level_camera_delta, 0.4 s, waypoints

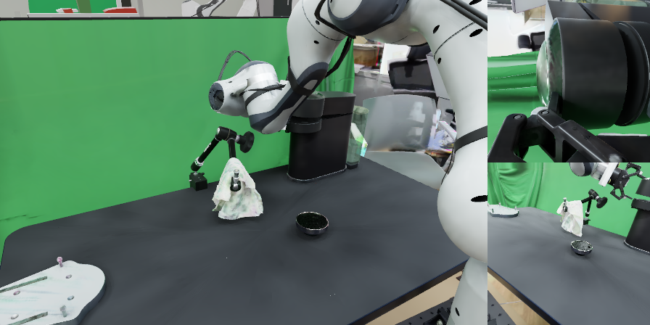R 153 286 1076, 66 27 70, -18 96 -20, 84. Camera 561, 0 41 91, 100 0 0

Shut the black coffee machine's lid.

R515491508500500500500
